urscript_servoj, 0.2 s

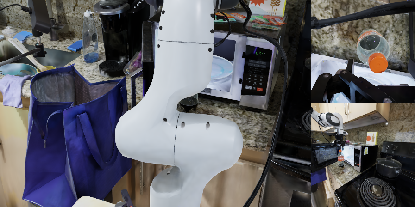R joints 13 18 4 -94 -1 111 3, 620 185 220, -3 -1 -100, -26 96 0, 85. Camera -672 -235 764, 81 34 -48, 40 -92 1
servoj([0.2264, 0.3168, 0.0696, -1.6352, -0.0186, 1.9397, 0.0555])
rq_move(8)

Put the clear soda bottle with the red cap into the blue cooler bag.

servoj([0.2206, 0.2978, 0.0688, -1.6811, -0.0129, 1.9995, 0.0473])
rq_move(127)
